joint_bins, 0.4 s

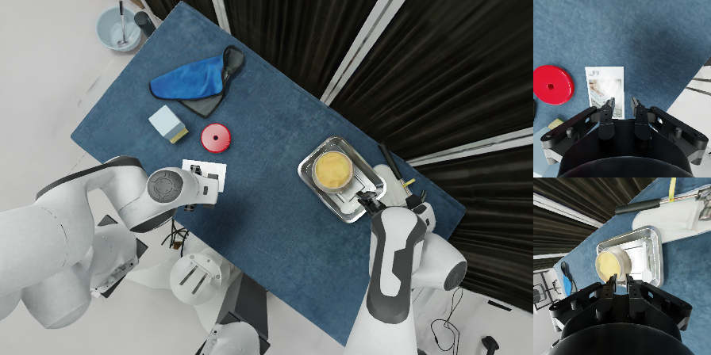R joints -22 18 14 -123 43 138 -68, 590 -249 137, 18 50 -85, -27 -80 -53, 18. L joints -19 -5 1 -169 1 164 -4, 312 150 59, 0 0 -100, -86 -51 0, 33. Camera 422 -15 1035, 5 2 -100, 62 -78 2

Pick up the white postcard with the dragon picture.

128 128 128 128 128 128 128 52 128 129 128 129 129 127 127 100
